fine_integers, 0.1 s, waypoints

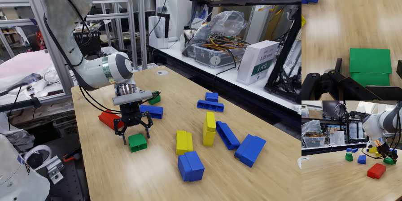R 371 -32 26, -17 -59 -79, -97 26 1, 87. Camera 214 -398 474, 44 71 -55, 83 -55 -4
37145,-3211,2576,15615,-20249,5244,8702

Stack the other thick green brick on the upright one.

37063,-3788,1901,15465,-20415,5260,8760
